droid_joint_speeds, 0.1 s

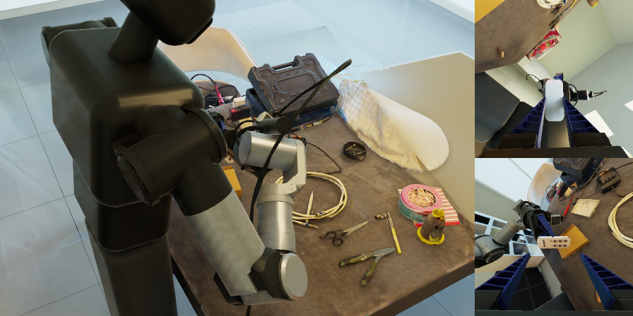R joints -22 -34 32 -133 -61 66 -59, 253 67 218, 15 82 -55, 52 -54 -66, 103. L joints -7 35 -5 -77 126 91 56, 263 118 191, 3 -100 -2, 78 1 62, 37. Camera -250 -803 1019, 40 66 -63, 86 -52 0

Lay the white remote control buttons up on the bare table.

[-0.08, 0.19, 0.16, 0.14, 0.21, -0.01, 0.04, 0.00, 0.00, 0.00, -0.01, 0.00, 0.00, 0.00, 0.00, 1.00]
